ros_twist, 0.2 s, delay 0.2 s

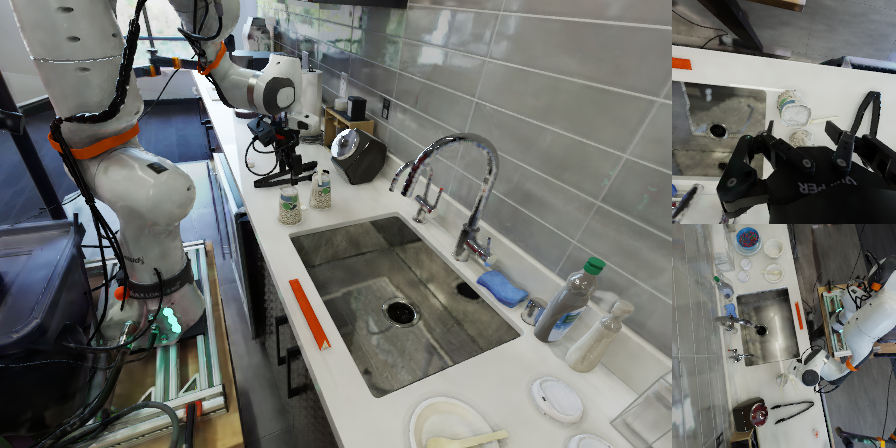R 354 301 327, 0 1 -100, -13 99 1, 88. Camera 123 -592 803, 34 75 -57, 93 -37 6

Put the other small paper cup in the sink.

twist: {linear: {x: 0.000, y: 0.000, z: 0.000}, angular: {x: 0.00, y: 0.00, z: 0.00}}
gripper: {position: 0.088}
